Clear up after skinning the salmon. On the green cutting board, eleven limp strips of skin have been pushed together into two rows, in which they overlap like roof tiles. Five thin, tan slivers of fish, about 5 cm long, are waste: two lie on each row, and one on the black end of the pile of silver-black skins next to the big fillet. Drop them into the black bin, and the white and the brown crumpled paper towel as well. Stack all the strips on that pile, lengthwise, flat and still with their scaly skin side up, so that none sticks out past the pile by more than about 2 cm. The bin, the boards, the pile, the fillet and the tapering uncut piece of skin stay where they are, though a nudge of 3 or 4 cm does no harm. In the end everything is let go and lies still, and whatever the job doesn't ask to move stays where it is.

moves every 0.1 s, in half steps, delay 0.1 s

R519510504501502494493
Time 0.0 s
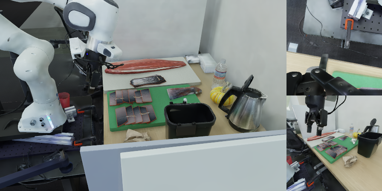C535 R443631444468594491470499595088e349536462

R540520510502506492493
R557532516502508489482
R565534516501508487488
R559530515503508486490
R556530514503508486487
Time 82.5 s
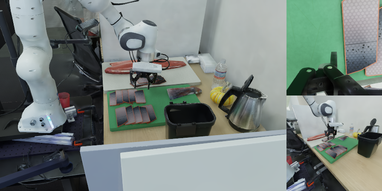C535 R497669504489599499401489497067e413532476

R495498484501486502500
R497498488500492500500
R498498494
hold
hold
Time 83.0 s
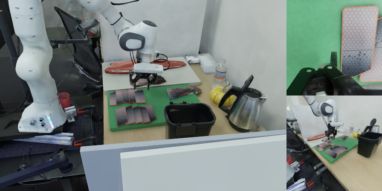C535 R496669501489599499401489489067e412532475

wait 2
R499518498
R497534499
R497536499
R500526500
R500516500
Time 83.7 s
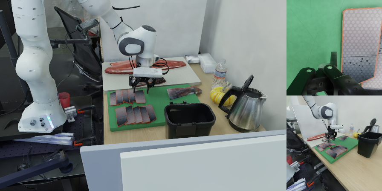C535 R495675501489599499401489489067e415533476

R498518501
R498518501
R500514500
R500514500
R500516500
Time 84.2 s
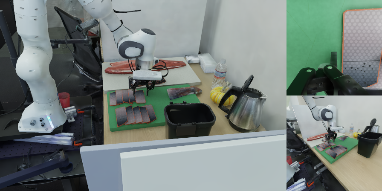C535 R495678501489599499401489489067e418534476

R500512500
R500504500500500500490
R500500500500500500490
R500500500500500500480
R500500500500500500489
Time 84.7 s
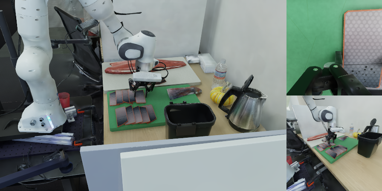C535 R495680501489599499401489489055e419534476

R500502500500500500490
R500502500500500500494
R500502500500500500494
R500502500500500500494
R500478504500500500460
R502454511
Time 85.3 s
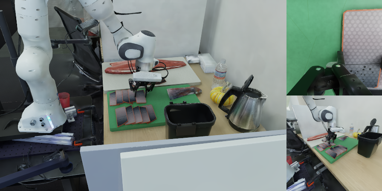C535 R495680501489599499401489489051e418534476

R503440517500514500490
R505446518499530498490
R506466525499536498490
R508470531499538498490
R509478541499538498490
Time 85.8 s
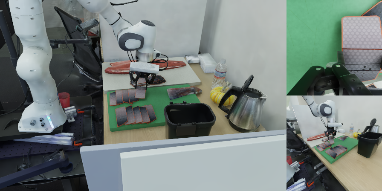C535 R496669505491600500401491511051e412532476

R512484545498536497490
R512490549498536497490
R517492549498538497490
R517492546498538497490
R515492547498538497490
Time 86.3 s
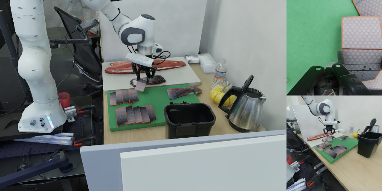C535 R499666517493600501411493546051e413532479

R515490547498538497490
R517490549498536497490
R517492549498538497490
R515492550496538498490
R515492547496538498490
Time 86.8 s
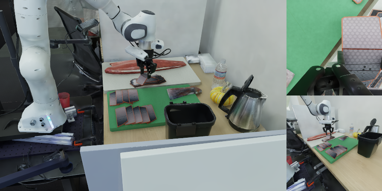C535 R502664530496600501433496574051e416534482

R517492546498538497490
R515500538498536497490
R510508531498536497490
R509526518498534497490
R508536509498528497490
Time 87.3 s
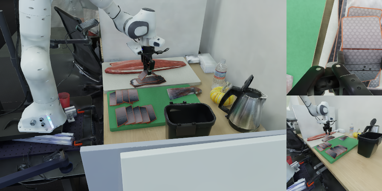C535 R505666540498600500463499593051e420537486

R507528503499516498490
R504518502499506498490
R503512501
R503518501
R503518501
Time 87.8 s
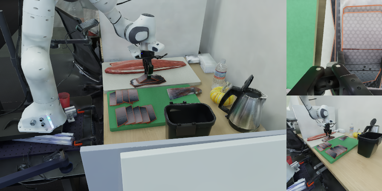C535 R505673541499600499473501596051e424539488

R503510501
R503508501
R503510501
R503514501
R504506502502500499515
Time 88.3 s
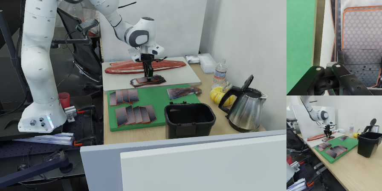C535 R505677540499600499473501596051e426541489

R504498502502500499515
R503498501502500499515
R500498500500500500509
hold
hold
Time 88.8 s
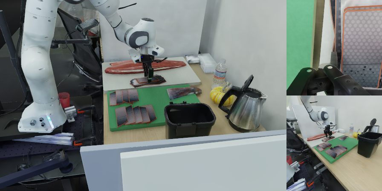C535 R505677540500600499473501596066e426541489

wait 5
R500480496500496500500
R496462490500494500500
R488466477501480502500
R482486468502466503500
R484502463505464504500
R486498464504466502500
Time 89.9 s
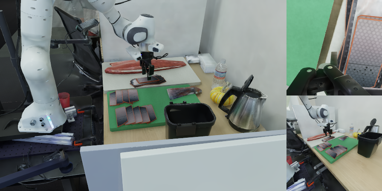C535 R503672536498600500455499589066e421537486

R482496464504466502500
R480498465502464503500
R482498464502464503500
R482498464501464502500
R482498464504464502500
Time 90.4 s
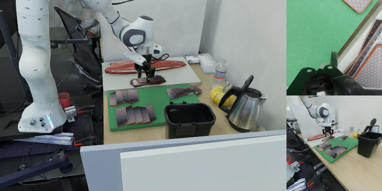C535 R499671526495600500428496569066e418535482

R481498462504466502500
R484498463504466502500
R482496464502464503500
R482496464502464503500
R483498461502464503500
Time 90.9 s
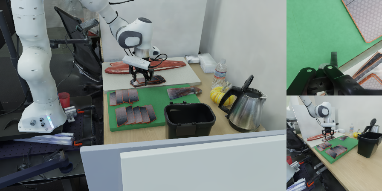C535 R495670517492600501409493541066e413532479

R483498461503464501500
R484498463503466501500
R486496466501468502500
R486498471502474503500
R490498476501478502500
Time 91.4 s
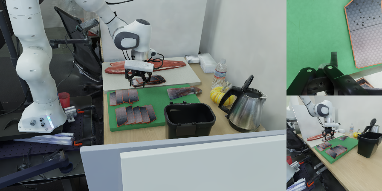C535 R490669507490600499401490510066e408531476

R493500485500488500500
R494500490500492500500
R495500489500488500500
R494500483501486502500
R494500483501488502500
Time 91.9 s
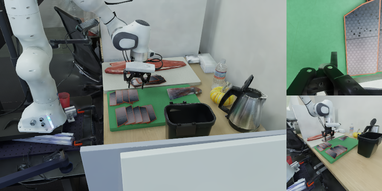C535 R489669504489599499401489496066e407530476

R495500484500488500500
R495498489500490500500
R498498494
R500500496
hold
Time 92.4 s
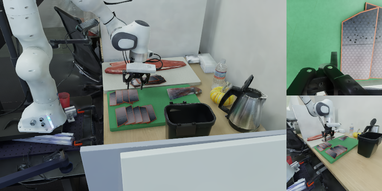C535 R488669502489599499401488489066e406530475

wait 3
R499520498
R497534499
R498534501
R500524500
R498516501
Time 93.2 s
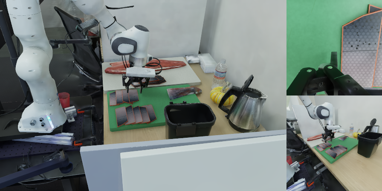C535 R487674501488599498401488489066e409531476

R498520501
R498518501
R500516500
R498514501
R501516502
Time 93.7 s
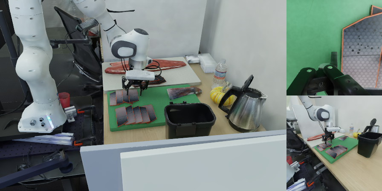C535 R486678501488599498401488489066e412532476

R501510502
R501504502499500498490
R500500500499500498490
R500500500499500498480
R500502500500500500489
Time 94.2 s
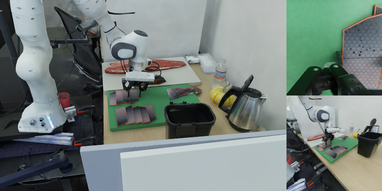C535 R486680501489599498401489488055e414532476

R500500500500500500491
R498502501500500500494
R498502501500500500494
R498502501500500500494
R502478506500500500460
R504454510
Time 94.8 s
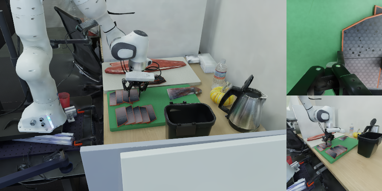C535 R486680501489599498401489488051e413532476

R507438515499516498490
R508446516499530498490
R510466524499536498490
R516472533499538498490
R519478542498538497490
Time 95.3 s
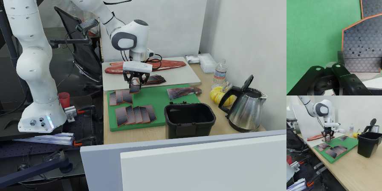C535 R489668506490600499401491511051e406530476

R522486545498538497490
R523494547498536497490
R529494546498536497490
R527490547498538497490
R525490548498538497490
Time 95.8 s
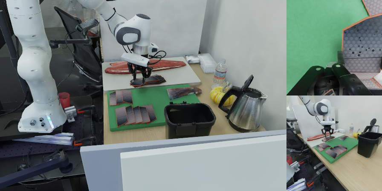C535 R494665517493600501411494545051e409531478

R524492546498538497490
R526492545498538497490
R527490547498536497490
R527490547498536497490
R525492548496538498490
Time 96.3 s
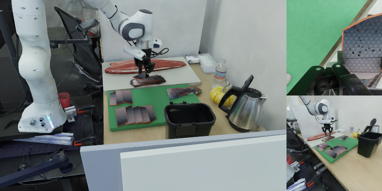C535 R500663530496600501433497574051e414533481

R526492545496538498490
R523500540498538497490
R520506532498538497490
R513526518498534497490
R511536510499526498490
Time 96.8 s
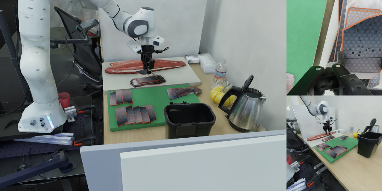C535 R505664540499600500464500593051e420536485

R506530501499516498490
R506520501499506498490
R502516503
R503520501
R506518498
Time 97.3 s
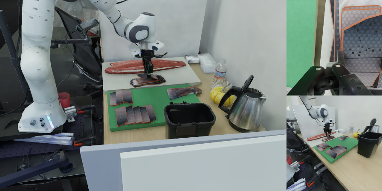C535 R505672541499600499473501596051e424539487

R504512500
R503510501
R503514501
R503512501
R504506502502500499515
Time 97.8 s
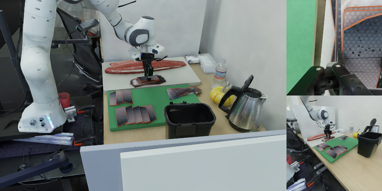C535 R505676540499600499473501596051e426540488

R504500502502500499515
R503498501500500500515
R502498499500500500509
hold
hold
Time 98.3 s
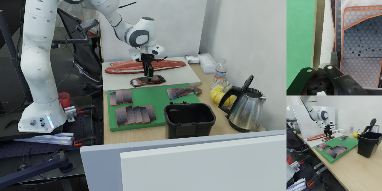C535 R506676540499600499473500596066e426540488

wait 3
R497480495500496500500
R494462490500492500500
R483466477501480502500
R475486468502468503500
R474504462504466502500
R475500464504464502500
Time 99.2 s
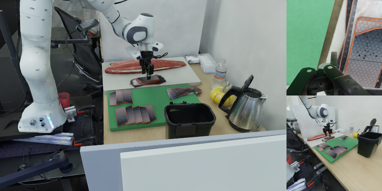C535 R503671535498600500456500590066e421537484

R472496463502464503500
R472498463502464503500
R474498462502464503500
R474498462504466502500
R475498464504466502500
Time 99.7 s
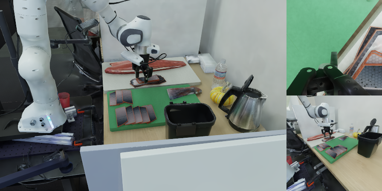C535 R496670525495600500428497569066e415533481

R474498462504464502500
R475500464502464503500
R474498462502464503500
R474498462502464503500
R474496462504466502500
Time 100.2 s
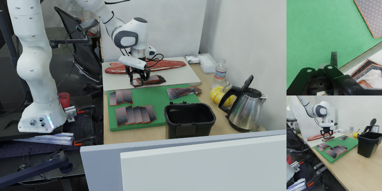C535 R490670515492600500409493540066e409531478

R474498462502466503500
R474498462502464503500
R476498466502468503500
R481498470503474501500
R485498476501478502500
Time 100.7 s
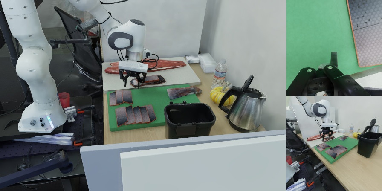C535 R483669506490599499401490510066e403529476

R490500488501488502500
R494500490501490502500
R493500488500488500500
R490498485500490500500
R491498486500490500500
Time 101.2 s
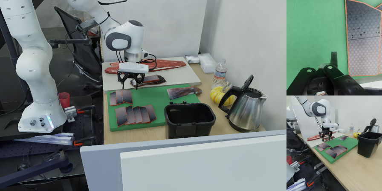C535 R481669502489599499401489497066e400529475

R491500486501488502500
R491500486501488502500
R494500490500494500500
R498498497
hold
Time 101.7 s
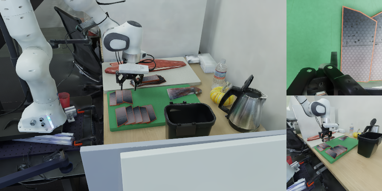C535 R479669499489599498401489489066e399528474

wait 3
R498520501
R497534502
R497536502
R500524500
R500516500
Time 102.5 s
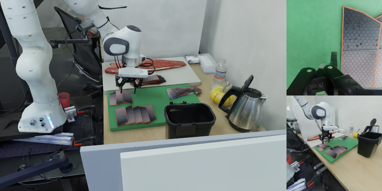C535 R479674500489599498401489489066e403529475

R498520501
R498520501
R500516500
R500514500
R500516500
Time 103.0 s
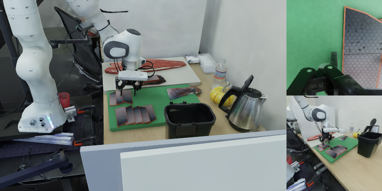C535 R478679500489599498401489489066e406530476

R499510498
R500504500500500500490
R500500500500500500490
R500500500500500500481
R500500500500500500489
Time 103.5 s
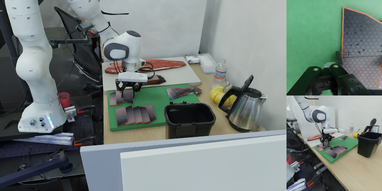C535 R478680500489599498401489489055e408530476

R500500500500500500491
R499502498500500500493
R499502498500500500493
R499502498500500500493
R502478503500500500460
R505454508
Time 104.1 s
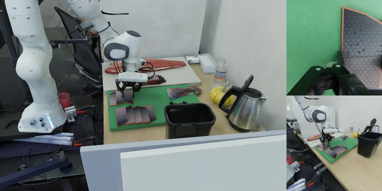C535 R478680500489599498401489489052e407530476

R510438515499516498490
R510442520499532498490
R514464526499536498490
R521472534499536498490
R529480546499536498490
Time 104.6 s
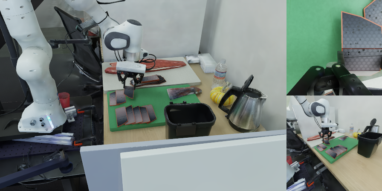C535 R481668504491600499401491511052e400528475

R531488549499538498490
R532492551499538498490
R534492550498538497490
R535488549498538497490
R535490549498538497490
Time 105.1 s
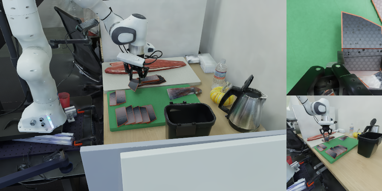C535 R489665516493600501411493546052e405530477

R535490549498536497490
R534490550496536498490
R534490550496538498490
R534490547496538498490
R534490547498538497490
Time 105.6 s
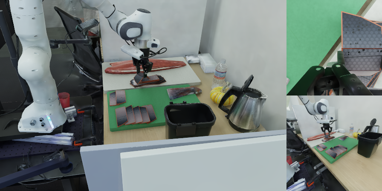C535 R498663529496600501433497574051e412532480

R533490548498538497490
R529496543498536497490
R528504537496538498490
R518526522499534498490
R512538511499526498490
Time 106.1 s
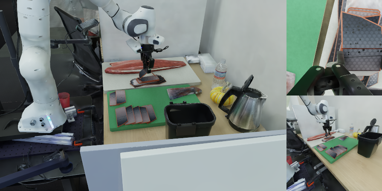C535 R505663540499600500463499593051e419536484

R507532503499516498490
R504520502499506498490
R502514503
R503520501
R503520501
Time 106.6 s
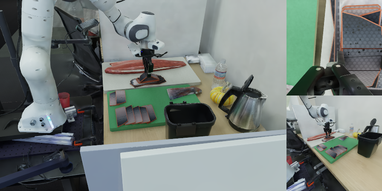C535 R505670541499600500473500596051e423538486

R503514501
R503510501
R503512501
R504514502
R504506502499500498515
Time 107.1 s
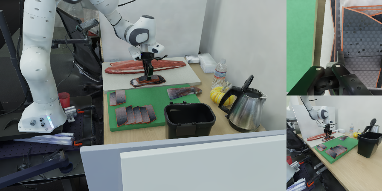C535 R505674540499600500473500596051e426540487

R504500502499500498515
R503496501500500500515
R502498499500500500509
hold
hold
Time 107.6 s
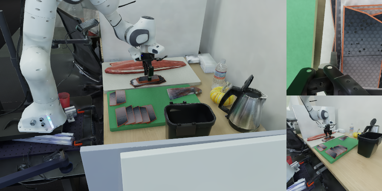C535 R506675540500600499473501596067e426540487

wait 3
R495480496500498500500
R492462491501494502500
R480466475501480502500
R470488464502468503500
R465506460504464502500
